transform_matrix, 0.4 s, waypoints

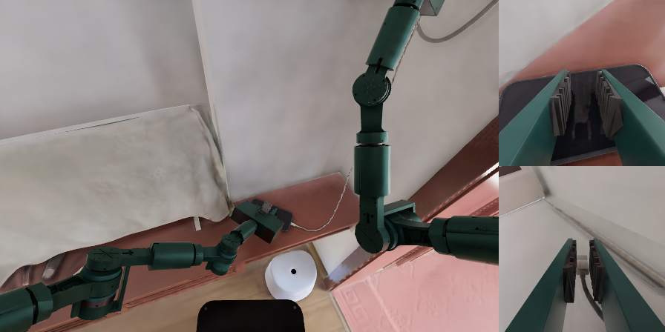R 545 -286 842, 49 -28 82, 46 -72 -52, 12. L 468 -80 37, 64 -44 -63, -57 -82 -1, 23. Base. Camera 63 -3 832, 61 0 -79, -1 -100 -1
right matrix: -0.741 0.455 0.494 0.545 -0.632 -0.722 -0.282 -0.286 0.228 -0.521 0.823 0.842; gripper: 0.012
left matrix: 0.513 -0.573 0.639 0.468 -0.371 -0.819 -0.437 -0.080 0.774 -0.012 -0.633 0.037; gripper: 0.023
base: 0.000 0.000 0.000

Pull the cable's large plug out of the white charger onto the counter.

right matrix: -0.742 0.454 0.494 0.550 -0.630 -0.724 -0.280 -0.283 0.230 -0.519 0.823 0.824; gripper: 0.000
left matrix: 0.525 -0.565 0.637 0.467 -0.368 -0.825 -0.428 -0.079 0.768 -0.010 -0.641 0.035; gripper: 0.022
base: 0.000 0.000 -0.001
